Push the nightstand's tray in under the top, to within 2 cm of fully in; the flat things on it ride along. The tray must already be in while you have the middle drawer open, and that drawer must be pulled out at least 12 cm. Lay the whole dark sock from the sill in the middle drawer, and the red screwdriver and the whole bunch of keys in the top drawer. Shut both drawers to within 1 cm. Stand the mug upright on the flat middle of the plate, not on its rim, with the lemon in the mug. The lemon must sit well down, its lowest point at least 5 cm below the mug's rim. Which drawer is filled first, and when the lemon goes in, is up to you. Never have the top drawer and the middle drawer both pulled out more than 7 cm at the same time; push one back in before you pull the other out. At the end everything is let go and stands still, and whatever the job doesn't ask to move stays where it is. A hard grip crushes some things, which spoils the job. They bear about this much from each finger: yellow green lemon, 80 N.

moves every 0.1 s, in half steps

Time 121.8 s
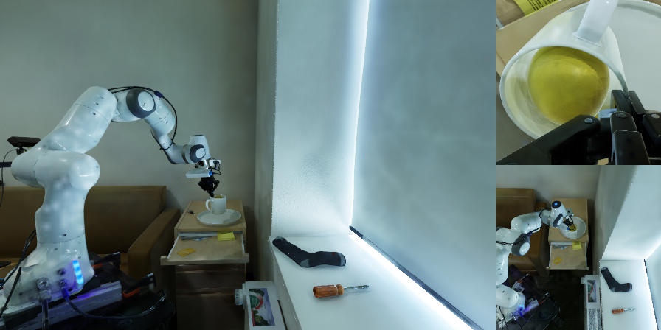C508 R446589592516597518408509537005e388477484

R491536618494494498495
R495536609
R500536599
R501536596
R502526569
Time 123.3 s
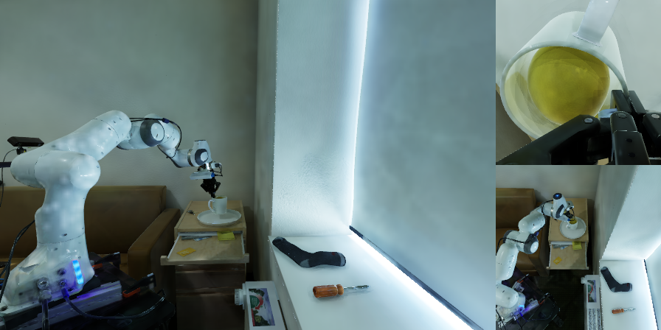C508 R445596614517597515407511535005e390502497

R498502501
hold
hold
hold
hold
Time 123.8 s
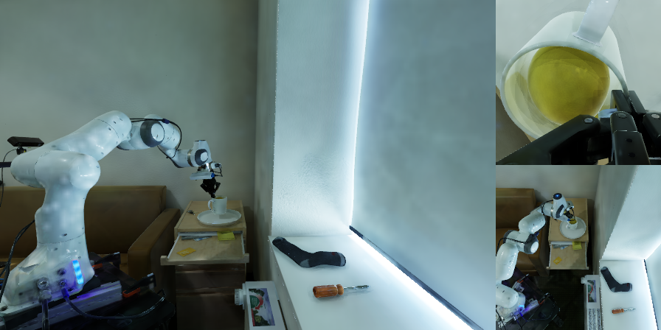C508 R444597615517597516407510535005e390503497

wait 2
R498514499
R498530499
R498542499
R500548500
R501542504
R502534507
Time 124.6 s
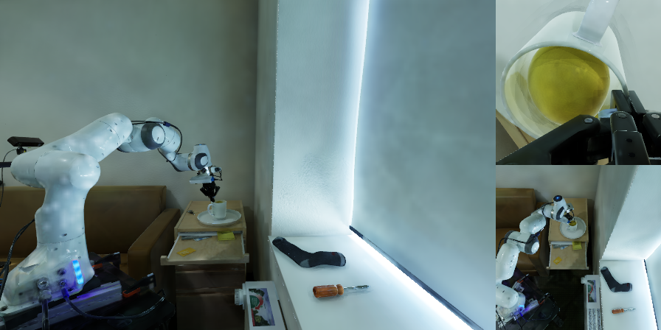C508 R444603613516598514407510535005e391505498

R504528509
R504524509
R504522507
R502522507
R502522507
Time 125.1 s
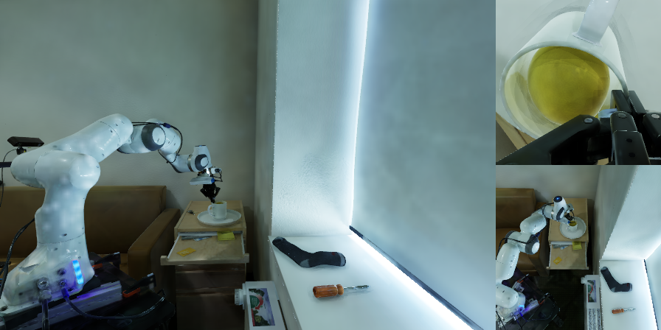C508 R444604614516598514407511535005e391506498

R500522506
R500522506504498501514
R501522504504498501509
R499520502502500501509
R499518498
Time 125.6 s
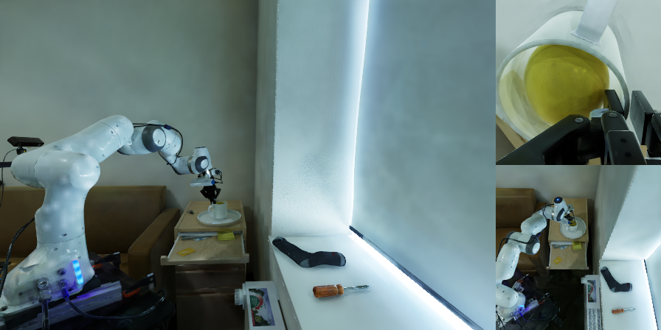C508 R445607615517597516407510535015e391508498

R499506498
R499496498
R497496497
R499496498
R499496498
R499496498
R497478497
R495462496
R493444488498500501510
R487428478498500501510
